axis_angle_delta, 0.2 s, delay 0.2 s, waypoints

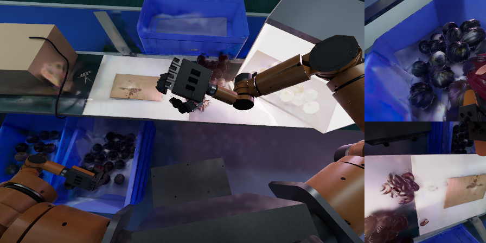R 533 74 207, 22 35 -91, -80 -47 -37, 35, tips -97 -78 145, -95 -112 145, -69 -128 147, -38 -90 42, -19 -109 35. L 314 581 -252, 60 -12 -79, -13 -99 5, 44, tips -95 72 150, -110 132 146, -78 141 146, -36 90 43, -19 109 35. Base. Head 20 45. Camera 186 69 742, 37 -6 -93, -14 -99 1

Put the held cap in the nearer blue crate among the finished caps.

right position: 0.0 0.0 0.0; rotation: 0.07 0.98 -0.17 0.1; gripper: 3.5; thumb: 0.0 0.0 0.0; index: -0.1 -0.1 0.0; middle: -0.1 -0.1 0.0; ring: 0.0 0.0 0.0; little: 0.0 0.0 -0.1
left position: 0.1 0.4 0.2; rotation: -0.45 0.47 0.76 0.5; gripper: 8.5; thumb: 0.0 -0.5 0.4; index: -1.6 2.2 0.9; middle: -2.7 3.6 0.4; ring: 0.0 0.0 0.0; little: 0.0 0.0 0.0
base: 0.0 0.0 -0.1
head: -0.1 -0.3
